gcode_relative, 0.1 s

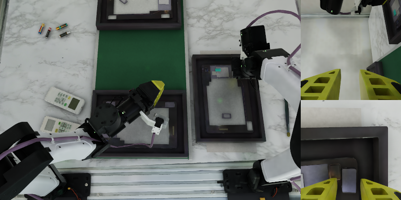R 356 -302 38, 33 -15 -93, -6 -99 14, 26. L 258 -19 166, 63 -78 -3, -1 3 -100, 20. Camera -1 -2 856, 30 2 -95, -2 -100 -3

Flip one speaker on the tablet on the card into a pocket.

T1 G91 G1 X-0.9 Y-0.5 Z2.4 A1.6 B3.8 C0.6 S33.4
T2 G91 G1 X0.0 Y0.0 Z0.3 A0.0 B0.0 C0.0 S20.0
